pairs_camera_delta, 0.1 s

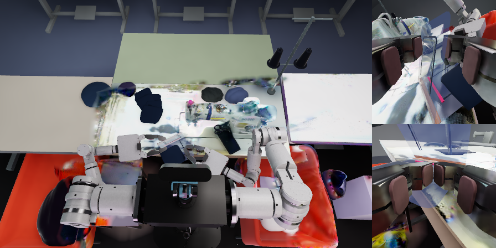R -5 162 1462, -83 -42 37, 55 -75 38, 17. L -127 119 1363, 99 -11 10, 11 99 -1, 47. Camera 1393, -1 -46 -89

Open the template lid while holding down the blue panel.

R: position x=+0 y=+0 z=+0 rotation rx=+0.1 ry=+0.1 rz=+0.0 | L: position x=-7 y=-12 z=+2 rotation rx=-5.4 ry=-0.3 rz=-0.3 grip=-1
